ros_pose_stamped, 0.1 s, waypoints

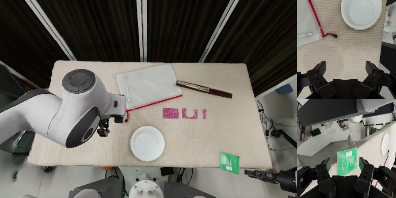R 177 -461 54, 13 70 -71, 14 69 71, 60. L 342 175 191, 0 0 -100, -100 -6 0, 85. Camera 179 26 831, 39 -1 -92, 6 -100 4
right_pose: {position: {x: 0.1766, y: -0.4607, z: 0.0542}, orientation: {x: 0.091, y: 0.919, z: 0.382, w: 0.034}}
right_gripper: {position: 0.0601}
left_pose: {position: {x: 0.3422, y: 0.1752, z: 0.1910}, orientation: {x: 0.726, y: -0.687, z: -0.001, w: 0.000}}
left_gripper: {position: 0.0849}

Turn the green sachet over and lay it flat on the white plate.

right_pose: {position: {x: 0.1791, y: -0.4421, z: 0.0212}, orientation: {x: 0.090, y: 0.919, z: 0.381, w: 0.035}}
right_gripper: {position: 0.0596}
left_pose: {position: {x: 0.3428, y: 0.1747, z: 0.1906}, orientation: {x: 0.725, y: -0.689, z: 0.001, w: 0.000}}
left_gripper: {position: 0.0850}
